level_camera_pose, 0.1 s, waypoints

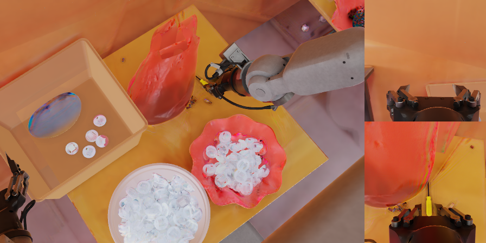R 68 1115 518, -39 85 34, 66 0 75, 24. L -387 867 225, -48 25 84, 86 -2 50, 88. Camera 1138, 0 94 34, 100 0 0
R517779379461585534566500575024 L403717306452525584586498550088

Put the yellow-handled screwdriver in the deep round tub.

R517781381461585535567500574022
